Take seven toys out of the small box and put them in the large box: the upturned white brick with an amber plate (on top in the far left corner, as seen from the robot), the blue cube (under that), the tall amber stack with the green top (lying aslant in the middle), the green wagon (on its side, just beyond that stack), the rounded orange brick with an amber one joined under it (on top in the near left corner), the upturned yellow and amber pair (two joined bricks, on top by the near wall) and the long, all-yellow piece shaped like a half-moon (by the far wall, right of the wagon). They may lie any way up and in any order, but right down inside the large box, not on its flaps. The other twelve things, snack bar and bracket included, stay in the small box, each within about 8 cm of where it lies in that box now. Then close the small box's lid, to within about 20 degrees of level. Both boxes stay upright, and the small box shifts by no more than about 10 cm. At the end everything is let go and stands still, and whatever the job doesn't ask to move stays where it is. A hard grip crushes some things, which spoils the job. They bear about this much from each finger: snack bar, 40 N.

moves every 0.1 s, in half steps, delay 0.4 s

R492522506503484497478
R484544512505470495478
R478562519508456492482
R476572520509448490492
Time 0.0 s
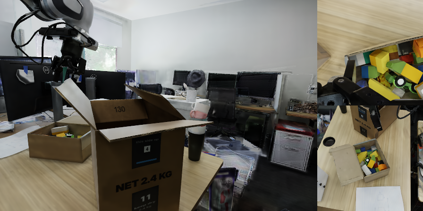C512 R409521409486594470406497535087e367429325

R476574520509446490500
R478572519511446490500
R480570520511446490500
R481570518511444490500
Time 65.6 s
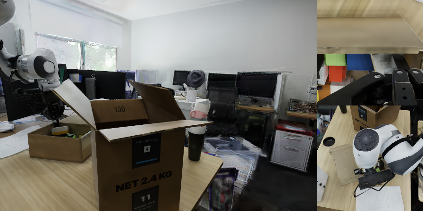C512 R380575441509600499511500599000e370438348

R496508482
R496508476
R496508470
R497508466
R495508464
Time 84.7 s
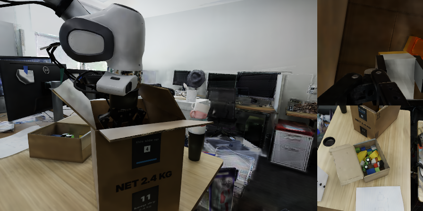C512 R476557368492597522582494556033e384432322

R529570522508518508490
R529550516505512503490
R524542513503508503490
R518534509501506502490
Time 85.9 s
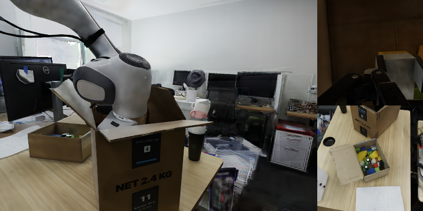C512 R476579372487594533594501535033e398440332

R516512510
R516508510
R514508510
R513508512
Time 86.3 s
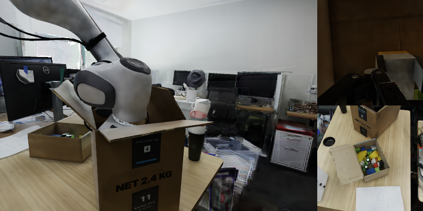C512 R476582371486594532594502535033e399441332

R512508509
R509508506
R505504503
hold
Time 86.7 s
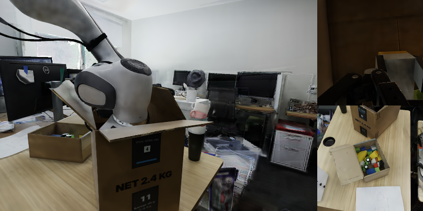C512 R476582372486593533594502534033e400441333

hold
R498496499
R496496499
R496496499
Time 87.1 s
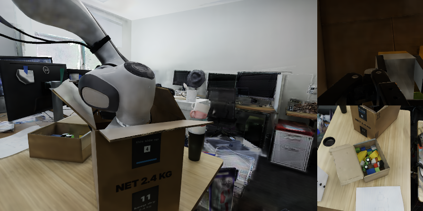C512 R478583373486593534594502533033e402443333

R496496499
R496496499
R496496499
R496496499
R496496499500500500514
R496496499500500500511
R496496499500500500511
R496498499500500500505
R496498499
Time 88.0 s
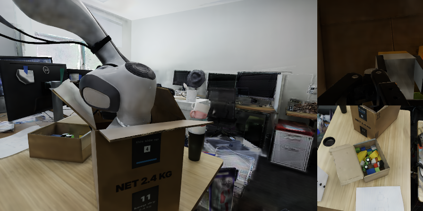C512 R478583373485593534594503534033e402443334

R497500497
R497500497
R497500497
hold
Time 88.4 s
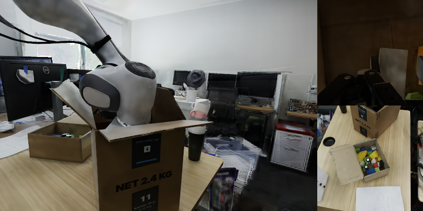C512 R478583373485593534594502534044e402443333

hold
hold
R516456502499498489500
R530412504499494479500
R520390489492480475500
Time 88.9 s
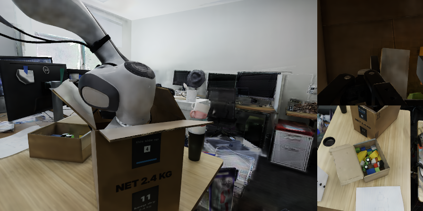C512 R478583373485593534594503534044e401442333

R501386473486468476500
R483388462479460478500
R473390460474458481500
R467376460472464488500
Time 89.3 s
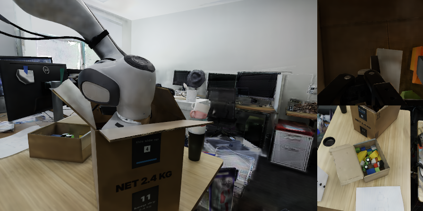C512 R480577373488593534593499536044e398440331

R461362459470472496500
R459350460471484500500
R462342463471494500500
R459342485478500498500
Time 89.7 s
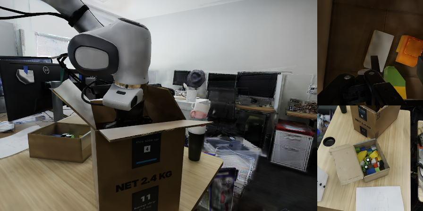C512 R479560368493597523583493556044e387433324

R451346506484504498500
R438366529488504499500
R428384543490504499500
R420406553492502500500
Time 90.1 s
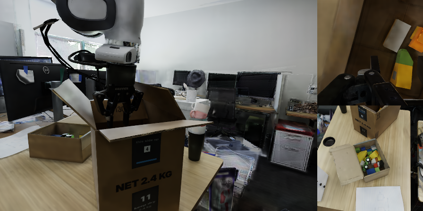C512 R473539362491599508576501565044e375429315

R414418558494502498500
R419436557494502498500
R425448555
R435460549
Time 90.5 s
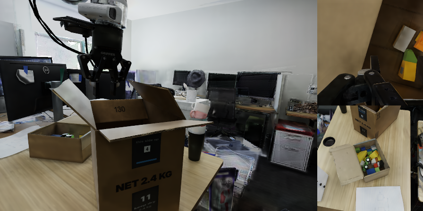C512 R462519365491600504576504565044e364428307

R435472551
R432480554499502498500
R431486556
R428496561502500501500
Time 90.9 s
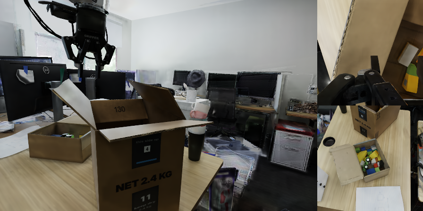C512 R449509373491600503575505566044e357428303

R425502565
R430508562504500501500
R433520565504500499500
R438532570507500498500
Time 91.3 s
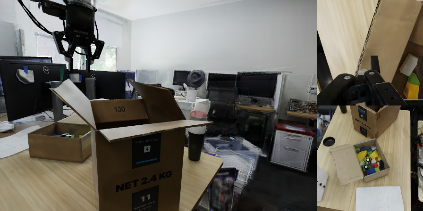C512 R439505380492600501575505566044e353428301

R446536570509500496500
R451548574510500494500
R456556573510498494500
R460558572510498494500
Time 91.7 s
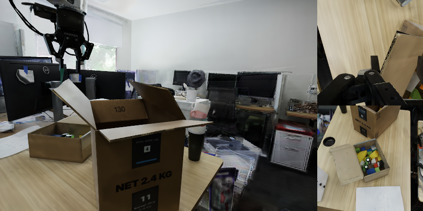C512 R428507387491600501573506568044e351429299

R462564571510498494500
R466570574509498496500
R472570573509498496500
R474576574509498496500
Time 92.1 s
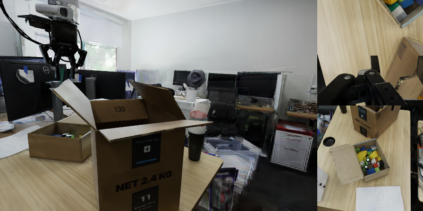C512 R419513395493600503571503571044e350429300

R475580576509498496500
R477578572509498498500
R477582572509498498500
R477584572509498498500
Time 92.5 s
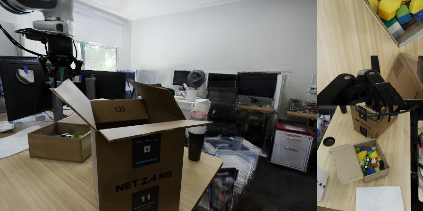C512 R413523402495600505568499573044e351428301

R479582571507498496500
R477586572507498496500
R477584572507496496500
R479582569507496498500
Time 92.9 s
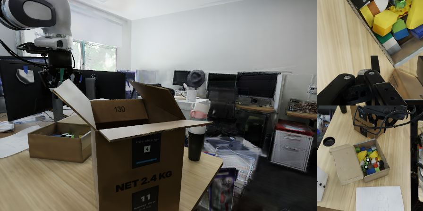C512 R409534408497600508566496575044e354428306

R487562557507498498500
R490554551506500500500
R491546547507500498500
R490542547507500498500
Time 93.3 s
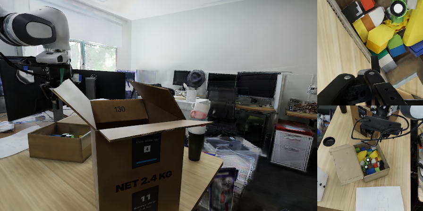C512 R406545415498600510563494577044e358428313

R490538545
R491534541
R494530538
R494528538505500497500
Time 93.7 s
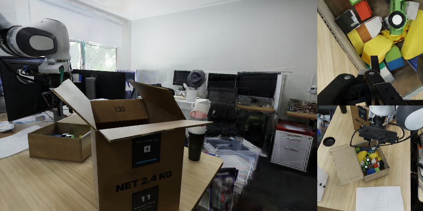C512 R404552419498599511561492579044e361428319

R494526538
R494526538
R495524536
R498518532
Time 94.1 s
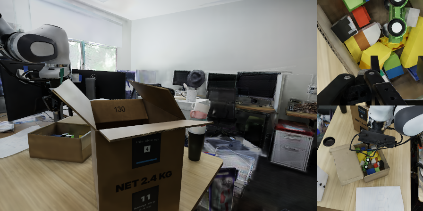C512 R403556421498599512561492579044e363428322

R500514531
R500510529
R500508529
R500508529
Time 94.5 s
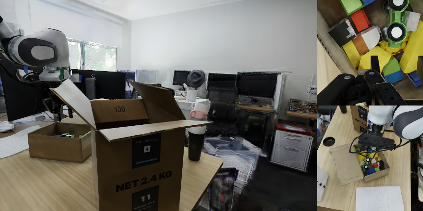C512 R402559422499599512560491580044e364429324

R500508529
R499508527
R501506521
R501502513
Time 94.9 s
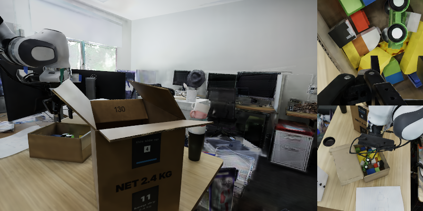C512 R402559422499599512560491579044e365429325

R502500507
hold
hold
R501498496
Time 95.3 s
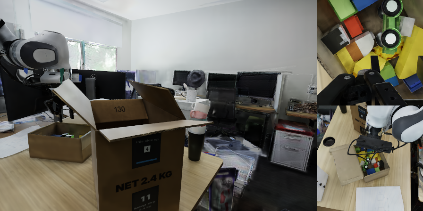C512 R402560425500599514561489579044e366429327

R499498496
R499498496
R499498496
R499498496
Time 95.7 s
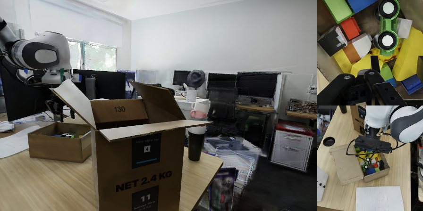C512 R402560427500599514561489579044e366430328

R499498496
R499498496
R502526501501500498514
R504556507501500498514
R504564509501500498511
R503580513
R502580515
R500566515
R500552515
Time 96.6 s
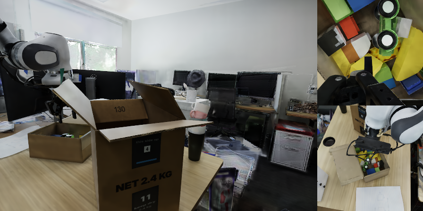C512 R402563427501599514560488579057e367430329

R502538515
R502528515
R502526515
R504524516
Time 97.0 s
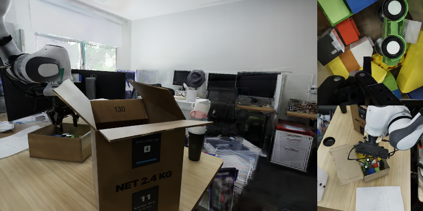C512 R402573427501599514560489579058e371433336

R505524514
R505524514
R505526514
R505522512
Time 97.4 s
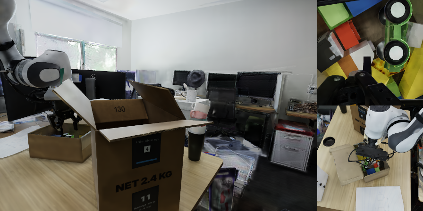C512 R402576428501599514560489579058e373434339

R505522512
R505524512
R506520510
R506522510
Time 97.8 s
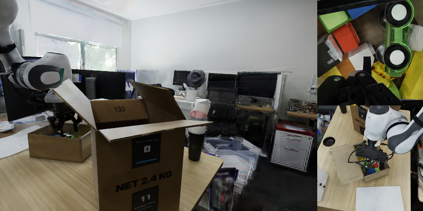C512 R402579428501599514560489579058e375435341

R506524510
R506522508
R506518508
R506512508
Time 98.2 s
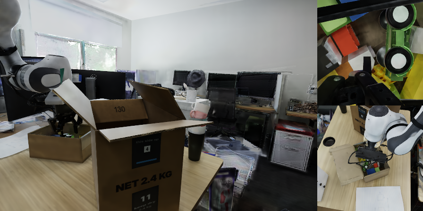C512 R402581429500599514560489579058e376436342

R506510510
R506508510
R504508507
R503506505
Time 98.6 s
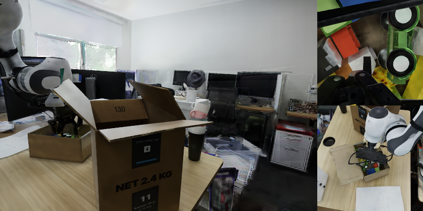C512 R402582429500599514560489579058e376437343

R501504502
hold
hold
hold
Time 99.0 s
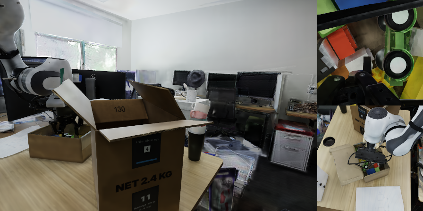C512 R402583430501599514560489579058e377437344

hold
R501498498500500500460
R501498498500500500460
R501498498500500500460
R501498498500500500460
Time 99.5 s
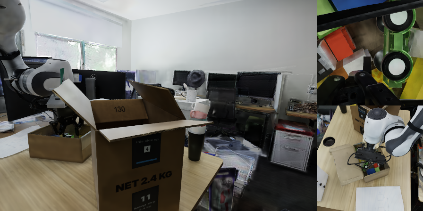C512 R403584430501599514561489579058e377438345

R501498498500500500465
R501498498500500500467
R501498498500500500467
R501498498500500500467
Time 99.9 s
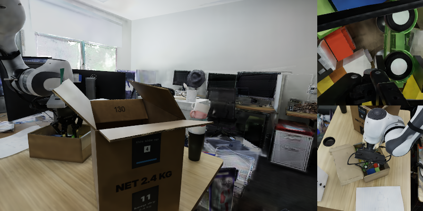C512 R403584430501599514561489579033e377438345

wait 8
R501486496
R502474494
R503440495
R505412491
R507376489
R507350489
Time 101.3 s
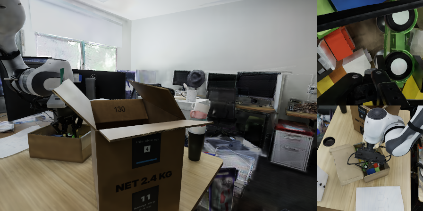C512 R403583430501599514561488579033e377437344

R510338484
R513336481
R527348470497500503490
R539358461497502503490
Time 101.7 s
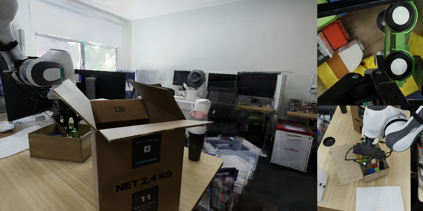C512 R405572431502599515562487578033e373434338

R554378454497504505490
R559390450497504505490
R564404447496506507490
R566410445496506507490
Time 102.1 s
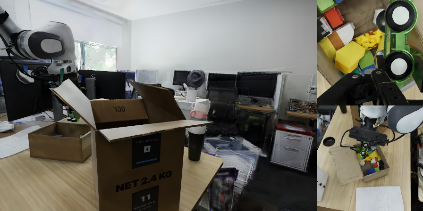C512 R409549429503599515562486577033e365429324

R571418442496506507490
R574422441496506507490
R569434442496506507490
R567442443494504507490
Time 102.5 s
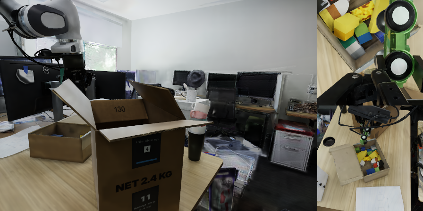C512 R420532421504599514566486574033e360428314

R554456452494502507490
R555462450495502505490
R558466447493502504490
R553470448493502504490
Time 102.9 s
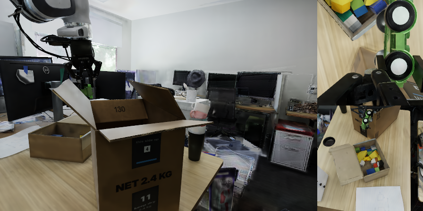C512 R432521412504599513570488570033e359427310

R557474443493502504490
R558476439492502506490
R553480442492500506490
R556484438492500506490
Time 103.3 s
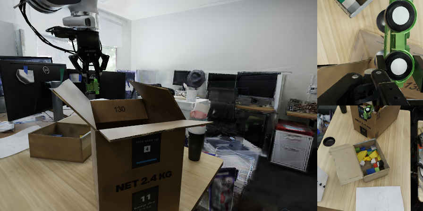C512 R441515404504599512573489567033e359427309

R556490436492500506490
R553494442492500506490
R554498438490500506490
R557500434490500508490
